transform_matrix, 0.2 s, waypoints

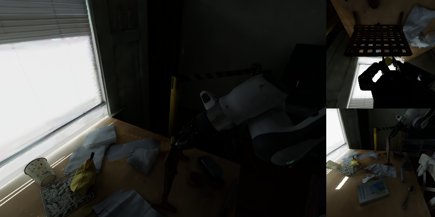R 539 256 268, 59 28 -76, -43 91 0, 31. Camera 292 589 668, 58 -61 -54, -72 -70 2
matrix: -0.688 -0.425 0.588 0.539 -0.324 0.905 0.276 0.256 -0.649 -0.001 -0.760 0.268; gripper: 0.031

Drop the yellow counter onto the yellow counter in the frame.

matrix: -0.684 -0.425 0.593 0.534 -0.325 0.905 0.274 0.253 -0.653 -0.005 -0.757 0.272; gripper: 0.000
